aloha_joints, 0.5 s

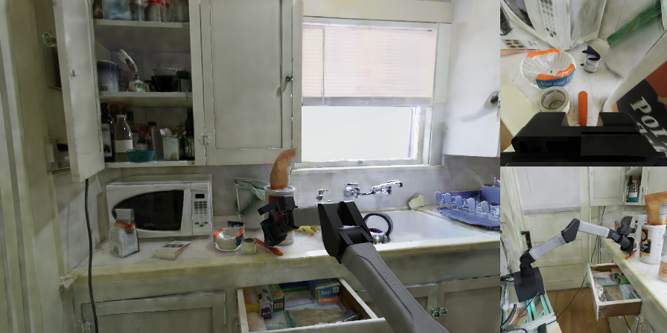R joints -16 156 137 -15 -21 -23, 672 -145 24, 84 13 -53, 24 -96 14, 12. Camera -98 402 449, 85 -51 -11, -52 -85 -1
[-0.277, 2.718, 2.390, -0.270, -0.366, -0.400, 0.16]

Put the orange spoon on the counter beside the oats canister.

[-0.276, 2.721, 2.389, -0.262, -0.368, -0.399, 0.51]
